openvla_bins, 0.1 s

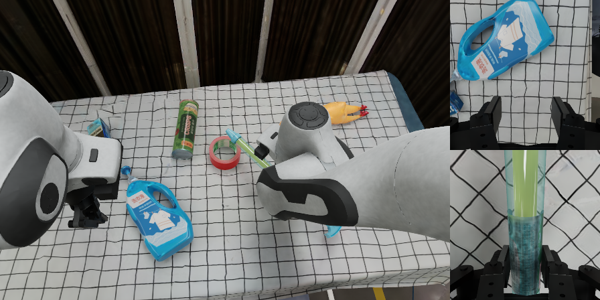R 164 86 808, 5 45 89, 69 -66 30, 26. L -238 104 567, 1 50 87, 7 86 -50, 46. Camera 851, 0 -50 -87

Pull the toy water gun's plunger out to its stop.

130 131 125 128 133 142 0 130 129 130 128 129 127 138
